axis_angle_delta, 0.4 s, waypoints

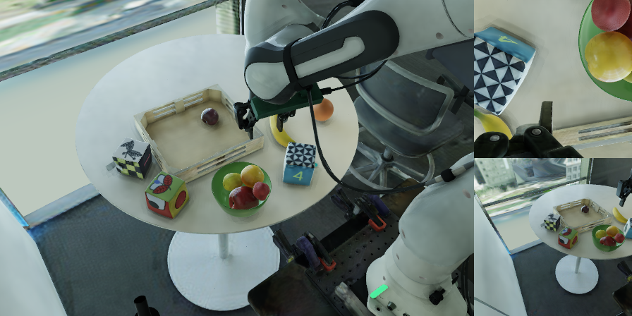R 408 81 231, -1 -3 -100, 29 96 -3, 68. Camera -72 493 879, 53 -37 -76, -57 -82 0

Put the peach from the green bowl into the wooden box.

position: 0.2 1.7 -4.6; rotation: 0.04 -0.03 -1.00 30.6; gripper: 6.9
